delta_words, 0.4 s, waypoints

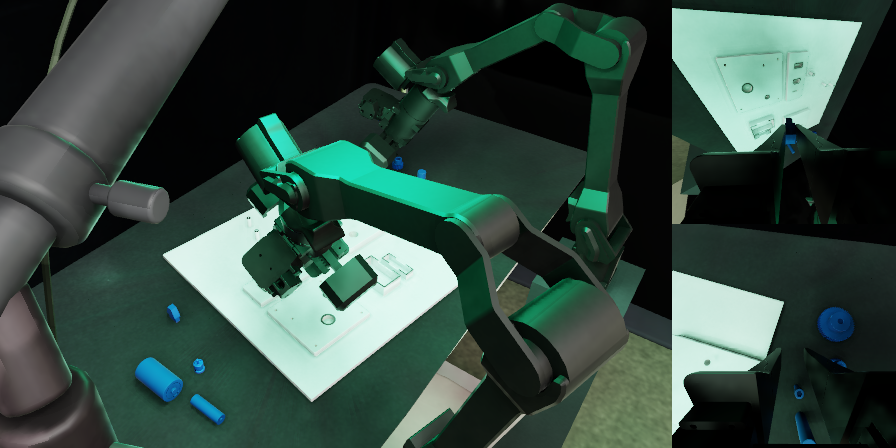R 76 589 929, -44 85 28, 51 -2 86, 26. L -30 502 562, 0 82 57, -63 -45 64, 9. Camera 652, 0 63 78, 100 0 0

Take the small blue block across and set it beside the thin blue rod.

R right 53 down 22 away 56 tipnear 5 cw 18 tipright 4 open 1 L right 0 close 9
